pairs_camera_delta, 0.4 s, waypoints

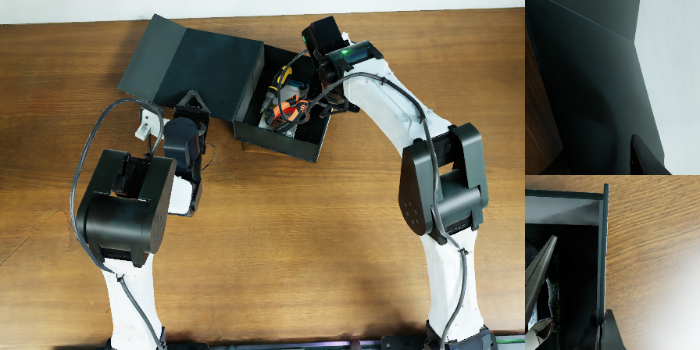R 150 -160 975, 13 1 99, 94 30 -13, 3. L -144 -152 978, -2 -80 60, 23 -59 -77, 28. Camera 924, 0 -36 -93

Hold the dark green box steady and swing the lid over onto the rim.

R: position x=+0 y=+0 z=+0 grip=-3 | L: position x=-2 y=-16 z=-57 rotation rx=+7.0 ry=-18.3 rz=+14.0 grip=-1
